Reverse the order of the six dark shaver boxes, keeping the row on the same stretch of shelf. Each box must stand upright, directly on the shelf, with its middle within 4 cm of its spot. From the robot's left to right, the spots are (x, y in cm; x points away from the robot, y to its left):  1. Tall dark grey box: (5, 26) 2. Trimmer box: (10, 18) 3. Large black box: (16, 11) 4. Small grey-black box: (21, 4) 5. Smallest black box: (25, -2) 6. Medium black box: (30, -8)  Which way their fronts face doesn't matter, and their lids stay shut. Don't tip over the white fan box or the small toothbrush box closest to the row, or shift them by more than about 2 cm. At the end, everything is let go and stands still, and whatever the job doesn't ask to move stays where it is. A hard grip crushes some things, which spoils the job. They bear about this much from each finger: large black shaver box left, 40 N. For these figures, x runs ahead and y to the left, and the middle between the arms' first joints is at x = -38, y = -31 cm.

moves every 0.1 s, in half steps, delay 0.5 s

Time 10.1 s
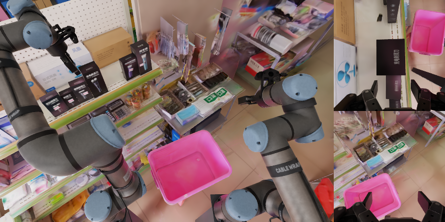C555 R587666379498587549600500502088 L389651414515598511557500418068

hold
hold
hold
L501512502
L500524500
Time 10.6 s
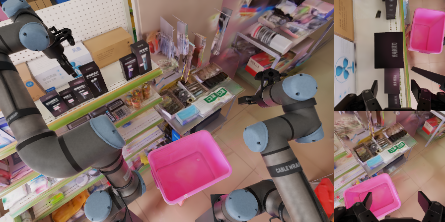C555 R587666379498587549600500502088 L387652412515598510557500418068

L500536500
L500542500
L498546501
L498548501500502500500
L498548501
L498548501
L498548501
L498548501
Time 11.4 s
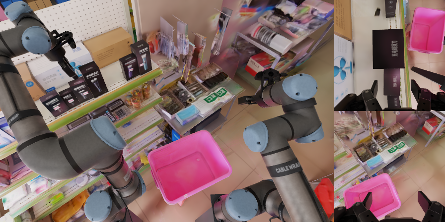C555 R587666379498587549600500502088 L387656411515598510557500418068

L498548501
L499548502
L499546502
L499544502
L500538500
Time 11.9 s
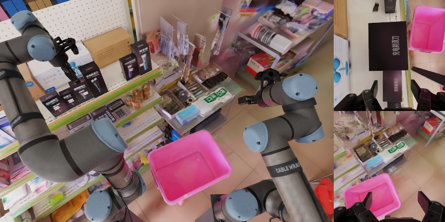C555 R587666379498587549600500502088 L387663411515598509556499417068

L500532500
L500522500501502502460
L500514500501502502460
L501508502501502502460
L501504502
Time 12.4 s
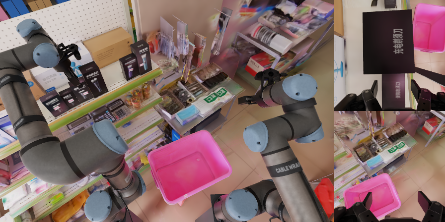C555 R587666379498587549600500502088 L387670412515598509556499417068

L501502502500500500460
L501502502500500500460
L498492507500500500460
L493484512500500500460
L480470532
